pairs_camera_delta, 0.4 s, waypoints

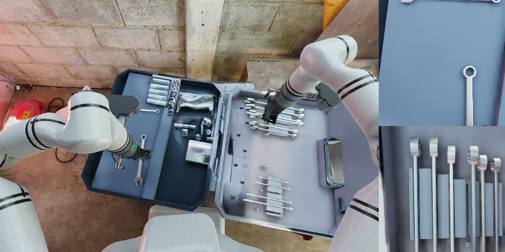R 258 -31 700, -5 32 94, -18 93 -33, 4. L -154 96 628, -1 33 94, 100 5 -1, 19. Camera 705, 1 -33 -94

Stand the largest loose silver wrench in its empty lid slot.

R: position x=+0 y=+0 z=+0 rotation rx=-0.1 ry=+0.0 rz=-0.1 grip=-4 | L: position x=-2 y=+0 z=+2 rotation rx=+0.1 ry=-0.5 rz=+0.0 grip=-1
